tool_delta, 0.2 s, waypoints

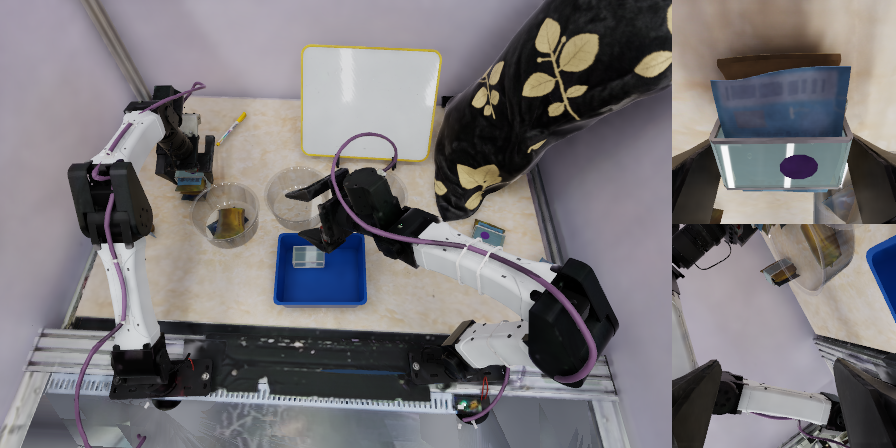R -71 653 388, -68 51 52, 24 83 -51, 84. L -375 820 594, 0 97 23, 100 0 2, 87. Camera 864, 0 87 49, 100 0 0

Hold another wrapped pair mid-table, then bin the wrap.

R500500500500500500501 L501499497501500500501
